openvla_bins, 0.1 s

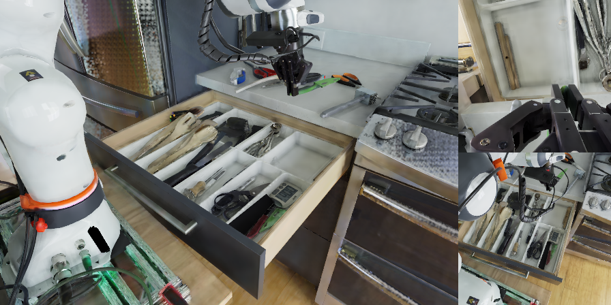R 184 -178 834, 17 87 46, -57 -29 76, 13. Camera 412, -2 -82 -57

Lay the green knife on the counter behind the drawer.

132 122 137 129 130 130 1
